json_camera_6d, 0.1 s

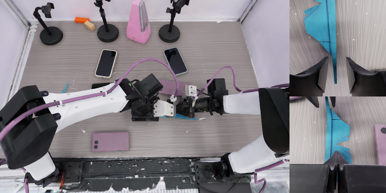R 118 58 722, -95 8 30, 7 -89 45, 0. L -8 72 701, 33 36 87, -6 93 -36, 36. Camera 709, 1 -38 -92
{"right": {"position": [0.118, 0.058, 0.722], "rotation": [-0.302, -0.451, -0.840, 0.066, -0.889, 0.454], "gripper": 0.000}, "left": {"position": [-0.008, 0.072, 0.701], "rotation": [0.943, -0.061, -0.328, -0.065, 0.931, -0.359], "gripper": 0.036}}

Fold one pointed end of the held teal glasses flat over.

{"right": {"position": [0.120, 0.059, 0.725], "rotation": [-0.324, -0.442, -0.836, 0.068, -0.893, 0.446], "gripper": 0.000}, "left": {"position": [-0.034, 0.066, 0.696], "rotation": [0.904, -0.218, -0.368, 0.069, 0.924, -0.376], "gripper": 0.036}}
